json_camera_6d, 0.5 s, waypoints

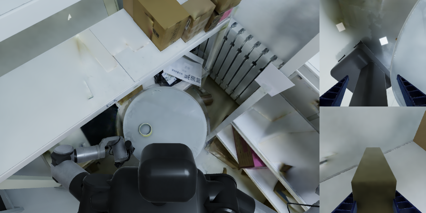R 931 378 980, 86 3 52, 15 94 -30, 49. L -209 330 1309, -4 39 92, 64 -70 32, 84. Camera 1430, -1 -34 -94
{"right": {"position": [0.931, 0.378, 0.980], "rotation": [0.495, -0.338, -0.800, 0.151, 0.940, -0.304], "gripper": 0.049}, "left": {"position": [-0.209, 0.330, 1.309], "rotation": [-0.766, -0.602, 0.224, 0.642, -0.696, 0.322], "gripper": 0.084}}

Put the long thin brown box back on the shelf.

{"right": {"position": [0.808, 0.300, 0.999], "rotation": [0.589, 0.008, -0.808, -0.401, 0.871, -0.284], "gripper": 0.006}, "left": {"position": [-0.209, 0.330, 1.309], "rotation": [-0.766, -0.602, 0.224, 0.641, -0.697, 0.322], "gripper": 0.085}}
